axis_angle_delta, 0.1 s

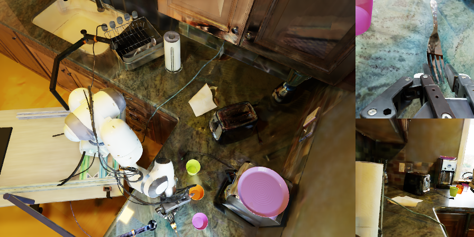R 368 -451 29, 5 -65 -76, -90 -35 24, 28. Camera 375 -519 1281, 5 45 -89, 100 -7 2

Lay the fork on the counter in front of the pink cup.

position: 0.8 0.6 -0.7; rotation: 0.78 -0.42 0.45 2.2; gripper: 0.0
